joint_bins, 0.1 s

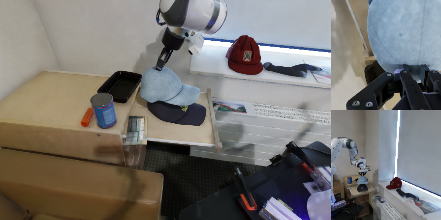R joints -5 28 18 -118 15 162 -54, 650 159 102, 24 26 -94, -75 66 -1, 17. Camera 70 425 438, 67 -35 -66, -43 -90 6

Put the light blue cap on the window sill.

127 121 127 125 128 125 133 0
